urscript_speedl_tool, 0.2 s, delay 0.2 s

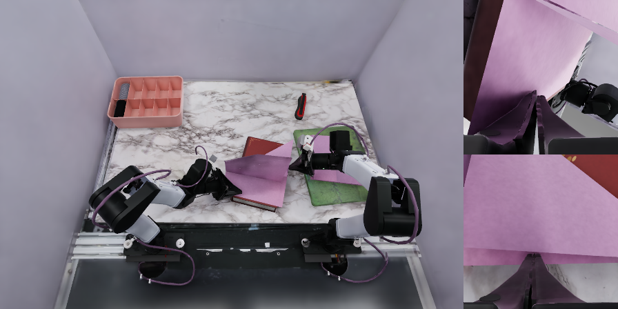R 230 852 436, -88 43 23, 26 2 97, 0. L 33 885 356, 80 51 32, 46 -86 24, 0. Camera 946, 1 87 49, 100 -1 0

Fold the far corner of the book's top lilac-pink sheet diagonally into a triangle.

speedl(in_tool([0.075, 0.029, 0.017, -0.01, -0.01, 0.02]), a=5) # right
rq_move(255) # right
speedl(in_tool([0.000, 0.000, 0.000, 0.00, 0.00, 0.00]), a=5) # left
rq_move(254) # left
